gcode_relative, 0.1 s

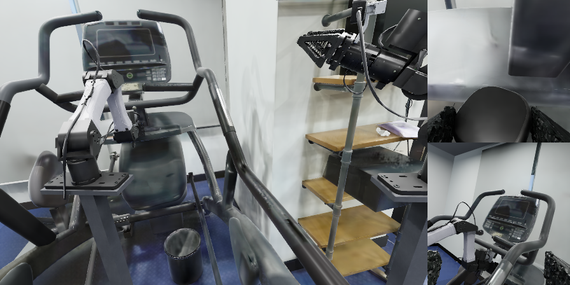R 145 -159 391, 35 84 42, 88 -45 17, 80. L 567 574 59, 90 41 -16, 41 -91 -2, 59. Camera -415 -5 345, 93 15 -35, 13 -99 -7

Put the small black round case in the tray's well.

T1 G91 G1 X0.0 Y0.0 Z0.0 A0.0 B0.0 C0.0 S79.8
T2 G91 G1 X0.0 Y0.0 Z-0.4 A0.0 B0.0 C0.0 S18.0
